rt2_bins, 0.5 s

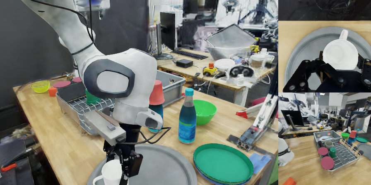R 381 -165 89, -37 -3 -93, -5 100 -1, 73. Camera 236 -520 515, 51 75 -42, 81 -58 -6

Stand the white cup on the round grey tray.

0 128 128 116 128 128 128 162
